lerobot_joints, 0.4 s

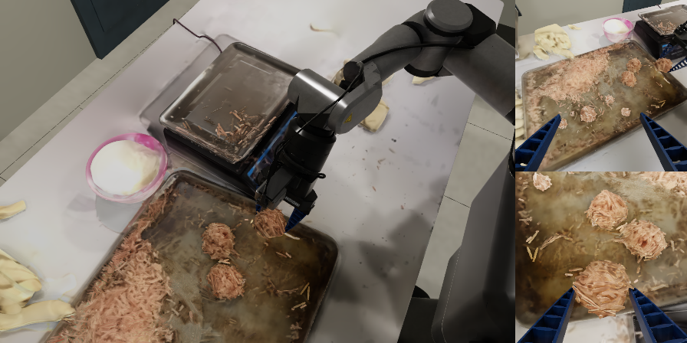R joints -95 -49 75 -96 78 -57 74, 395 53 73, 5 49 -87, 99 -11 -1, 64. L joints 44 59 90 -122 -56 -81 -68, 243 414 269, 75 -31 -58, -37 -93 1, 101. Camera 288 341 770, 24 -46 -86, -87 -48 2
{"right_j1.pos": -95.0, "right_j2.pos": -48.7, "right_j3.pos": 75.5, "right_j4.pos": -95.5, "right_j5.pos": 77.6, "right_j6.pos": -57.0, "right_j7.pos": 73.5, "right_grip.pos": 63, "left_j1.pos": 44.2, "left_j2.pos": 58.6, "left_j3.pos": 89.6, "left_j4.pos": -121.8, "left_j5.pos": -56.3, "left_j6.pos": -81.1, "left_j7.pos": -68.0, "left_grip.pos": 100}

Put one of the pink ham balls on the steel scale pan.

{"right_j1.pos": -104.2, "right_j2.pos": -51.3, "right_j3.pos": 73.6, "right_j4.pos": -87.6, "right_j5.pos": 75.5, "right_j6.pos": -63.5, "right_j7.pos": 85.9, "right_grip.pos": 61, "left_j1.pos": 44.2, "left_j2.pos": 58.6, "left_j3.pos": 89.6, "left_j4.pos": -121.8, "left_j5.pos": -56.3, "left_j6.pos": -81.1, "left_j7.pos": -68.0, "left_grip.pos": 100}
